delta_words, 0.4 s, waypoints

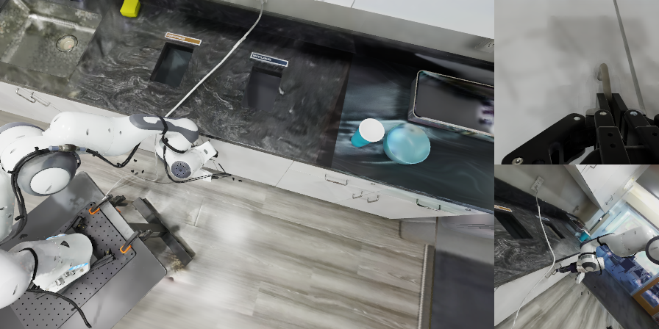R -181 1075 370, 14 84 52, -97 0 26, 9. Camera 940, 0 97 26, 100 0 0

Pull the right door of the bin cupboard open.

R left 8 down 1 near 33 tipnear 1 ccw 3 close 9
